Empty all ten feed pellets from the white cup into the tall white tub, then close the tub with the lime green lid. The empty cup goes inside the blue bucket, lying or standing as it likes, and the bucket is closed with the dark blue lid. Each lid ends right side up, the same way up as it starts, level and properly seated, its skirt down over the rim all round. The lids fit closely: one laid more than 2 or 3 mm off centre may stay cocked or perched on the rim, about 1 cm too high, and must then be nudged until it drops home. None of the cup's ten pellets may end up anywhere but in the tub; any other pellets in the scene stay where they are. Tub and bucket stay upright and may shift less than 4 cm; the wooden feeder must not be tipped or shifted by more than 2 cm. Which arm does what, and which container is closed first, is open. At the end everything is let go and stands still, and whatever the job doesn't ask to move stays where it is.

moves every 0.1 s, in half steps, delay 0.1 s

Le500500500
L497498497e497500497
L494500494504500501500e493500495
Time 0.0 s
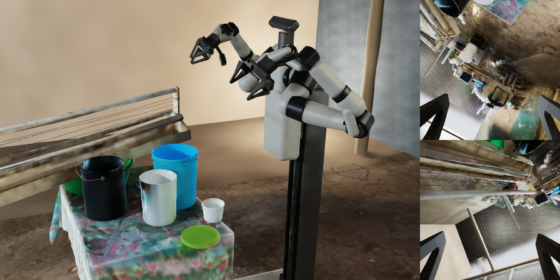C520 R473602764426561471500457410089e550632826 L516605644425563478557544430090e616631641

L489500490506500500500e492502493
L485498488508500501500e489500490
L481496487509500503500e487500489
L478496484511500504500e484500486
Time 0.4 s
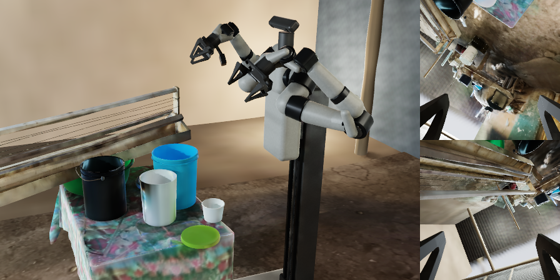C520 R473602764426561471500457410089e550632826 L514606643425564481557546432090e615631640

L474496482513500505500e480500484
L471496481514500503500e479498482
L467496480514500503500e475496480
L462498480516500504500e474496478
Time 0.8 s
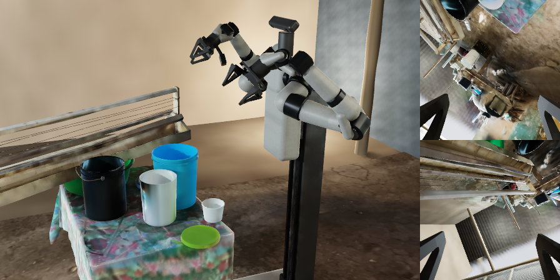C520 R473602764426561471500457410089e550632826 L508607640425565488556553436090e611632637

L460500481516502502500e472496477
L458500481516502502500e470494477
L455500482516500502500e470492477
L454504486517500500500e468490478
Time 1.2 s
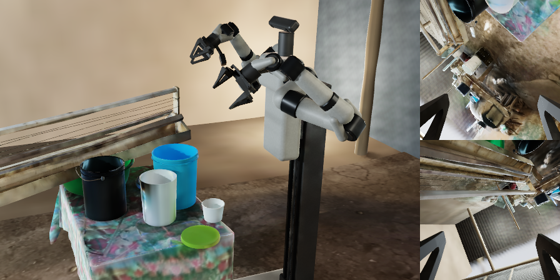C520 R473602764426561471500457410089e550632826 L500609636425566497556560443090e606631633

L452506487518502498500e466488477
L449508488518502498500e466488477
L448510492516500497500e466486477
L446514496514500497500e465484479
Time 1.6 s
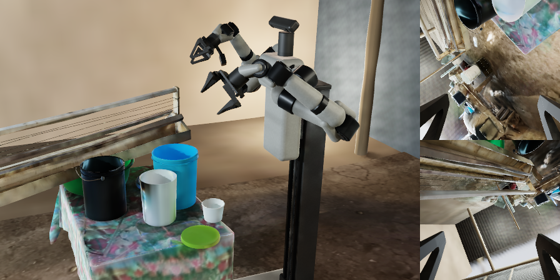C520 R473602764426561471500457410089e550632826 L491613635427568507557566450090e599629629

L447516500514500497500e465482479
L449520501515500495500e466480482
L449522505513500492500e464478481
L450526508512500491500e464474483
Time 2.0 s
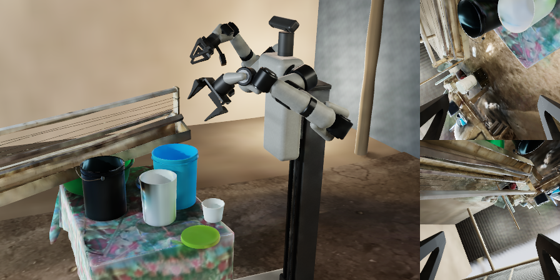C520 R473602764426561471500457410089e550632826 L480619636431571516560568457090e593626625

L454526511510500491500e467472484
L457532512508500488500e467472486
L460534516508500488500e469472487
L466536518506500489500e472470490
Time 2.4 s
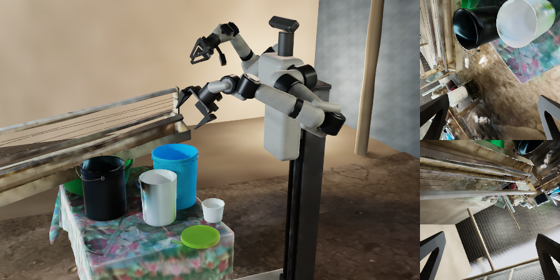C520 R473602764426561471500457410089e550632826 L472627640438575523566565462090e586622622

L472540518502498488500e476468491
L478544520503498486500e477466494
L482546521501500485500e477466494
L490548517498498487500e478466496
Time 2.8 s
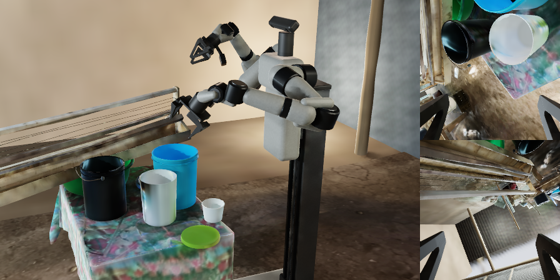C520 R473602764426561471500457410089e550632826 L467638646447580527572559464090e581617620

L496548518497498486500e484466498
L502550518497498486500e484464498
L507550515495498485500e487464500
L514550509492498487500e489464502
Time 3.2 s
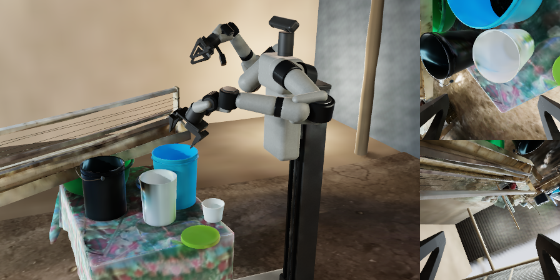C520 R473602764426561471500457410089e550632826 L467651652457586526579550464090e577611620

L518550509492498487500e492466504
L524550504492498487500e494466504
L529550502492498487500e496466505
L532548499490498488500e498468506
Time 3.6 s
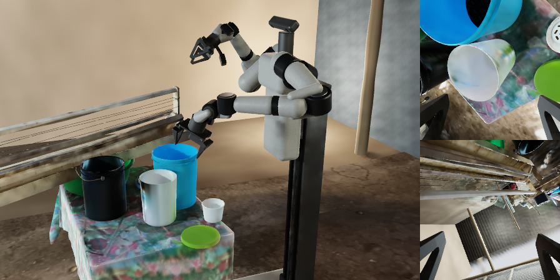C520 R473602764426561471500457410089e550632826 L473663656467592523583539462090e576605621

L537546496490498488500e500470506
L538542494489498490500e502470505
L540540489489498490500e504472506
L543538488489498490500e504474506
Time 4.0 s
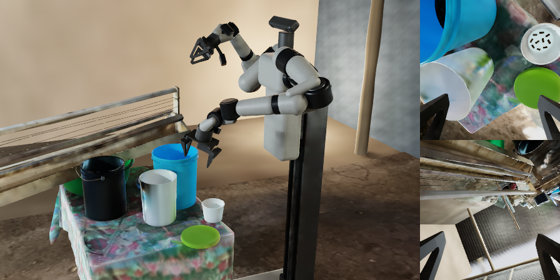C520 R473602764426561471500457410089e550632826 L482674658477596518587529459090e576599622

L543536486488498492500e506474506
L543532488488498492500e506476506
L540528484490498492500e506478506
L536524483491498495500e506480506
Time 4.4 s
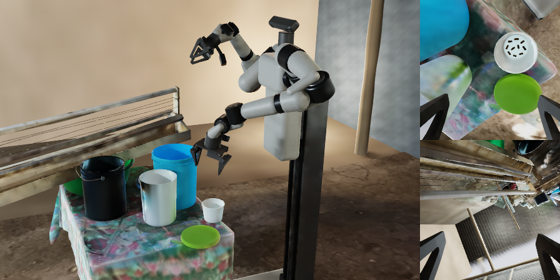C520 R473602764426561471500457410089e550632826 L492682658484598512588519457090e577595623

L536524481491498495500e506482506
L534520482491498495500e506484506
L528516482491498495500e505486504
L522512485493498495500e505488504
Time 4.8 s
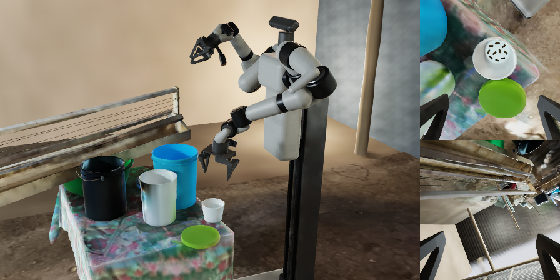C520 R473602764426561471500457410089e550632826 L499687657489599508589513457090e578592624

L518510485494498498500e505490504
L513508488e503492503
L508506488e504496501
L503502486e502498501
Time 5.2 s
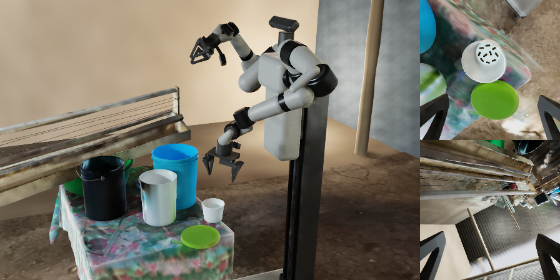C520 R473602764426561471500457410089e550632826 L503689657491599506589511456090e578591625

L501500490
L501500492
L500502494
L500502494
L500500494
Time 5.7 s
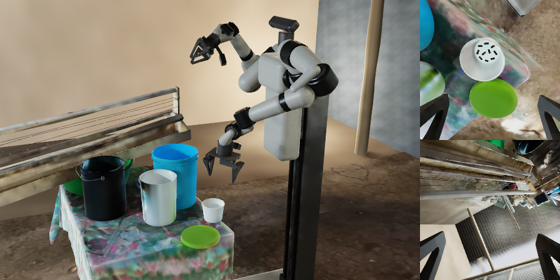C520 R473602764426561471500457410089e550632826 L503689656491599505590511457090e579590625

L501502496
L501502496
hold
hold
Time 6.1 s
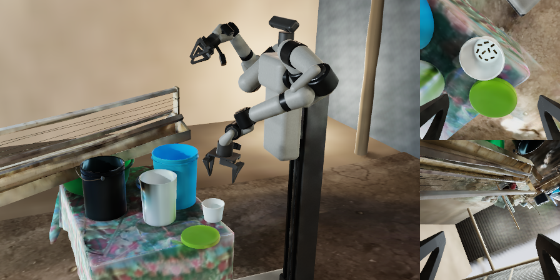C520 R473602764426561471500457410089e550632826 L503689655490599505590511457090e579590625

hold
hold
L505528498499500497460
L508550496499500497460
L511552500501500498466
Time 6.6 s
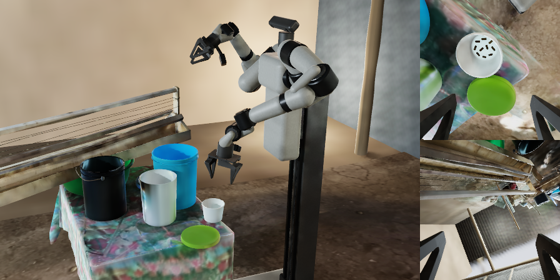C520 R473602764426561471500457410089e550632826 L503691653491600503590510458064e578591625

L510544512503502499487
L504534508
L502532507
L503528510
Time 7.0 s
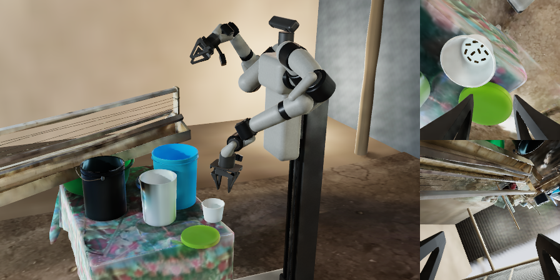C520 R473602764426561471500457410089e550632826 L505699652491600503590509458040e577595624

L501522509
L501518509
L500518506
L502518507
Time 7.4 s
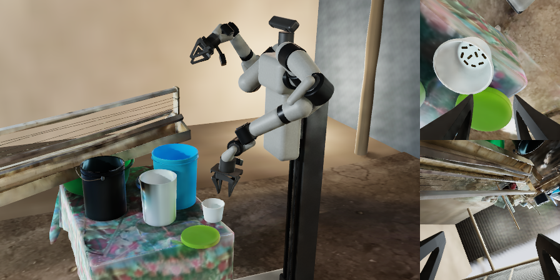C520 R473602764426561471500457410089e550632826 L505703652491600503590509458040e575598624

L501518509
L501512509
L499506508
L499504508
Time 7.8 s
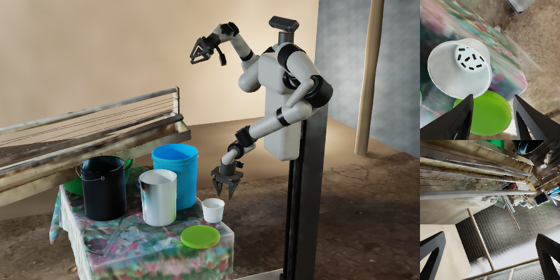C520 R473602764426561471500457410089e550632826 L506706652491600503590509458040e575599624

L499504508
L499502508
L499502508
L498502506
L499502504
hold
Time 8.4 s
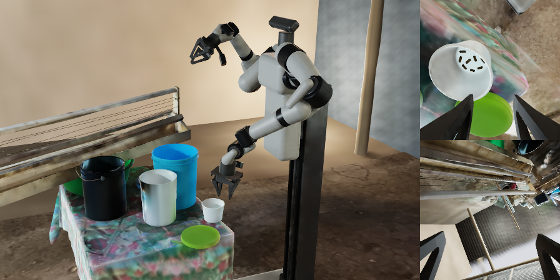C520 R473602764426561471500457410089e550632826 L506706653491600503590509457040e575600624

hold
hold
L499520504
L498536506
L499540510
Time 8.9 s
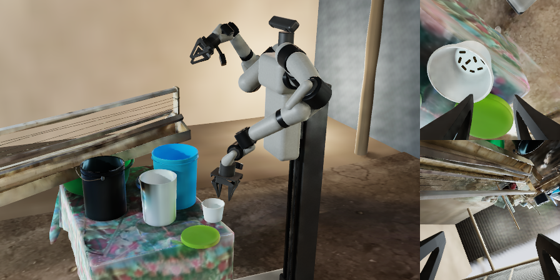C520 R473602764426561471500457410089e550632826 L505708653491600503590509457040e574601624

L499530510
L496522505
L496518501
L496516501
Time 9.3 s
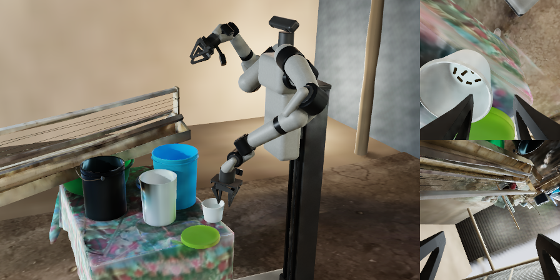C520 R473602764426561471500457410089e550632826 L506715655492600504590509457040e572606624

L496514501
L494512500
L494512500
L492508499
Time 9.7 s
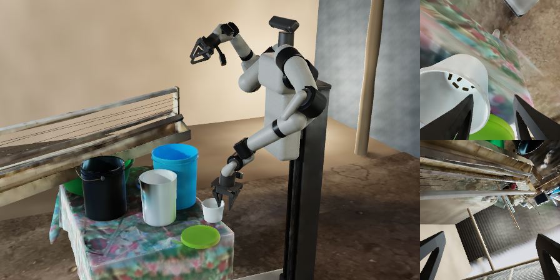C520 R473602764426561471500457410089e550632826 L506718655492600504590509457040e571608624

L494504500500500500460
L492498497499500502460
L494496498499500502476
L494496498
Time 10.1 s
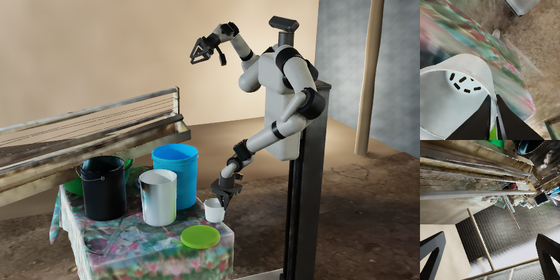C520 R473602764426561471500457410089e550632826 L506719655492600504590509457005e570609624

L494496500
L494498498
hold
hold
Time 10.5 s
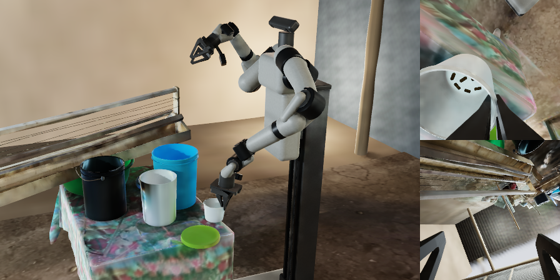C520 R473602764426561471500457410089e550632826 L505719655492600503590509457005e570609624

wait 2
L494464500507490498496
L487430500513480498496
L477416500517472500496
L473424492516468497496
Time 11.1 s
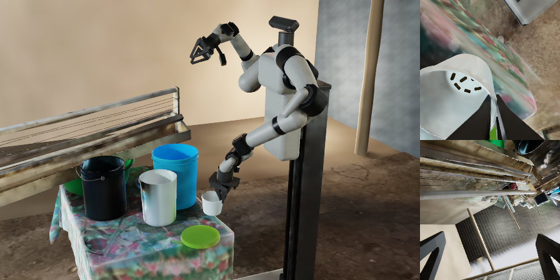C520 R473602764426561471500457410089e550632826 L503711657491599511593512466005e572606624

L478436501519468494497
L478440507519468494496
L477440505519468494497
L478438507521468495496
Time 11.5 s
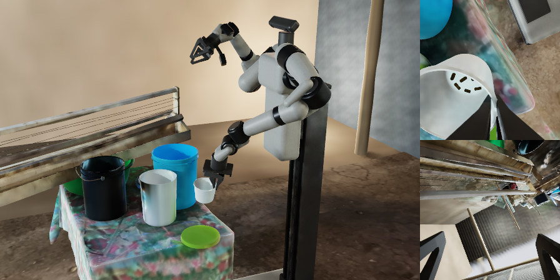C520 R473602764426561471500457410089e550632826 L496698658489597522599513491005e574600623

L481438506519468494497
L481440506519468494497
L478442507521470495497
L476444506519470494497
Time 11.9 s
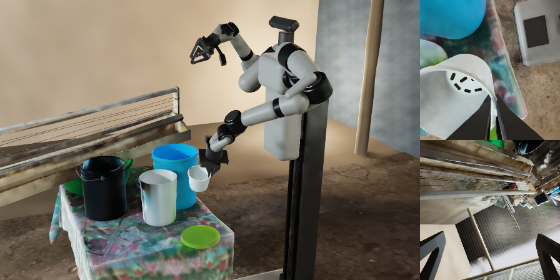C520 R473602764426561471500457410089e550632826 L491686660486593533598509516005e575596623

L475448506519468494497
L471450509520468497497
L466454505520468499497
L464458504520468497497
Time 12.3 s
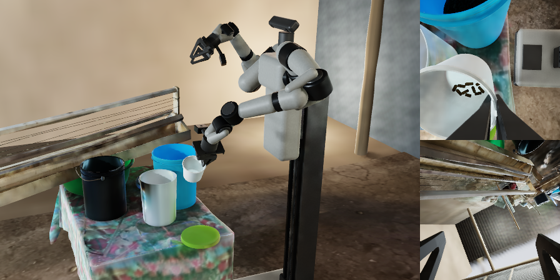C520 R473602764426561471500457410089e550632826 L486676661480588543592502539005e574594623

L460462505520468497497
L457468506520468497497
L456472510522470497497
L452472508522470497497
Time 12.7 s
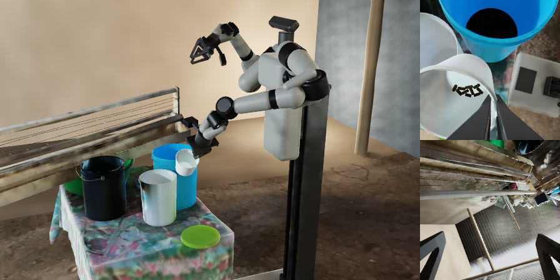C520 R473602764426561471500457410089e550632826 L478669661472582550581492559005e572594623

L452476510522470497497
L453480513522470497497
L452486517525470496497
L450488516525470494497
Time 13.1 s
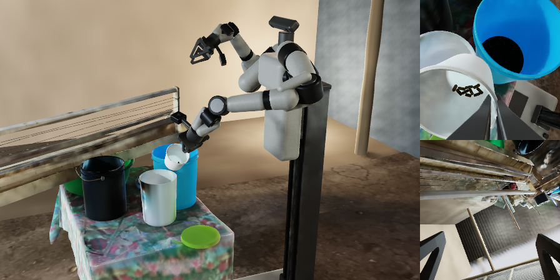C520 R473602764426561471500457410089e550632826 L468664663461575554566481573005e568598623

L448488520525470496497
L448488522527472497497
L448490522527472497497
L446494519525470494497
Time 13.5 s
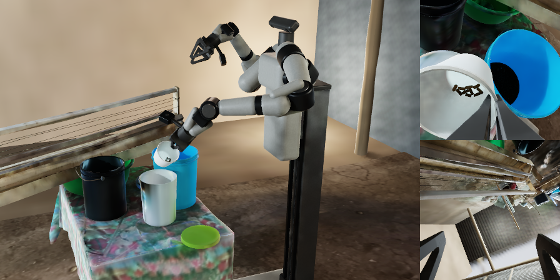C520 R473602764426561471500457410089e550632826 L457661665451566557548466581005e562603624

L450494522525474496497
L456494522522480497497
L464496517518482498497
L478496509511490500497
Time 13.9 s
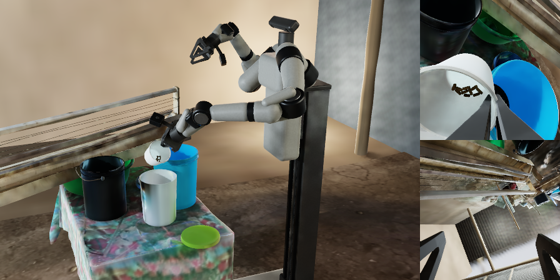C520 R473602764426561471500457410089e550632826 L448661669444560557533452582005e556609625

L480494508508492501497
L479492505510490501497
L478492509510490501497
L480496508508490501497
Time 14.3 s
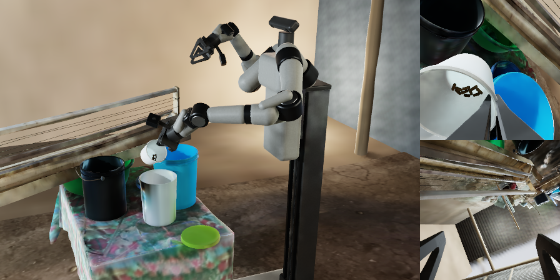C520 R473602764426561471500457410089e550632826 L445660670440557557527448581005e554612626

L481496506508490501497
L481494506509492499497
L481494506509492499497
L486494503506494500497
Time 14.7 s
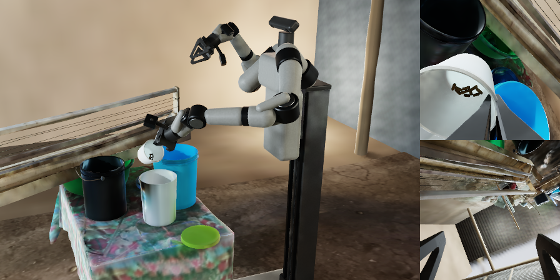C520 R473602764426561471500457410089e550632826 L442660671438555556522444580005e552614627

L492496504
L496498499
L496498499
L496496499
L496496499
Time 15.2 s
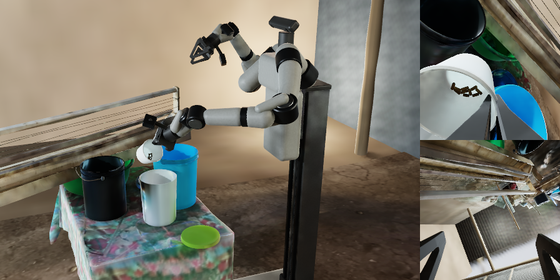C520 R473602764426561471500457410089e550632826 L441660672437554556521443579005e552614628

hold
hold
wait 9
L504502495509500510497
L510502491519500519497
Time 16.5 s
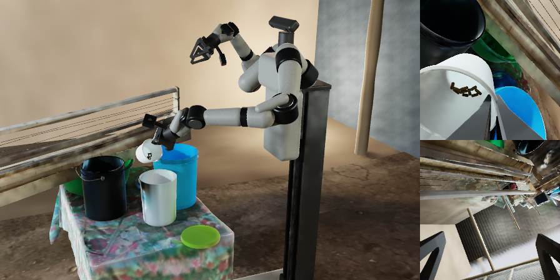C520 R473602764426561471500457410089e550632826 L440659672435552556521441578005e552615628

L522512487525502524497
L523518483525502524497
L522514485525502526497
L520510490523502525497
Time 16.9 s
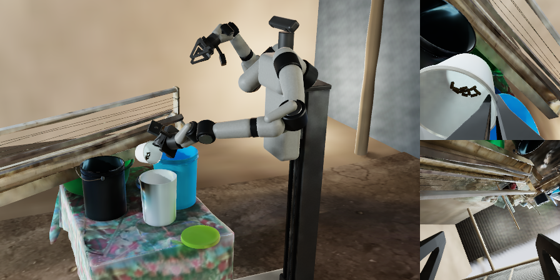C520 R473602764426561471500457410089e550632826 L442659668428529563532433567005e559620626

L522510491524502523497
L522510491524502521497
L520512490520502520497
L519512488519502519497
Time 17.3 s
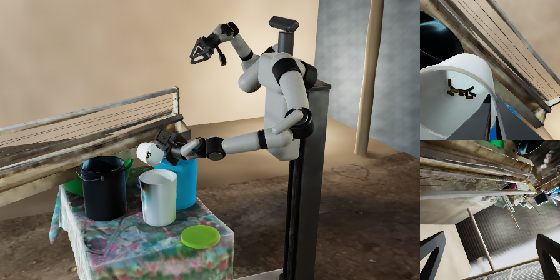C520 R473602764426561471500457410089e550632826 L445660666425505566544429555005e564626626

L517510487519502519497
L516506491519502519497
L517500495520502520497
L516494497522504521497
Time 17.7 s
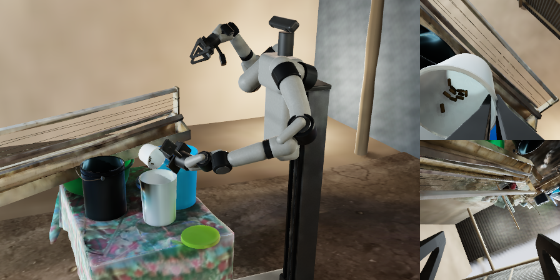C520 R473602764426561471500457410089e550632826 L448661662425487565553429547005e567632628

L515494495520502520497
L513494494519502519497
L511494500514502514497
L510494497514502514497
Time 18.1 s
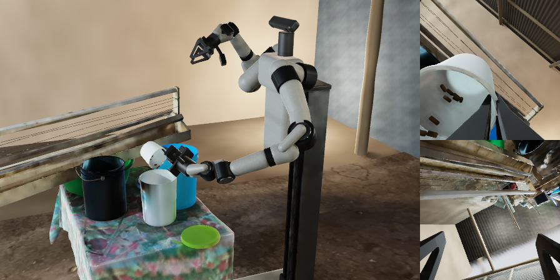C520 R473602764426561471500457410089e550632826 L450661661428469563562432538005e568638630

L512488496517502517497
L510492495515502516497
L508500503510502508497
L503498503
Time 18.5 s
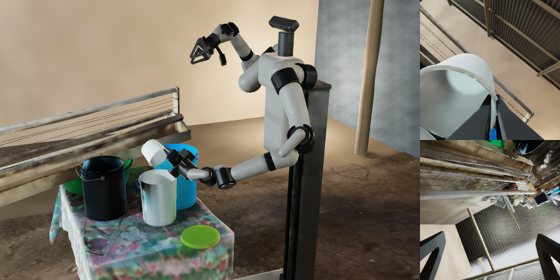C520 R473602764426561471500457410089e550632826 L452659659432457559568434531005e568642632

L503494503
L503496503
L503496503
L503496503
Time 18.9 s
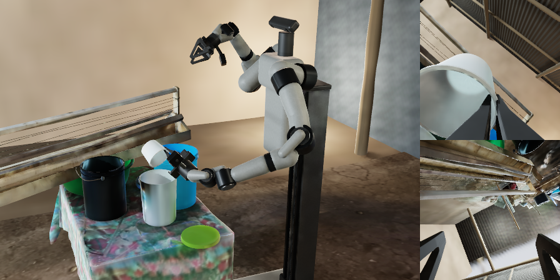C520 R473602764426561471500457410089e550632826 L452660659432457559568434531005e568642633

L503496503
L501498503
hold
hold
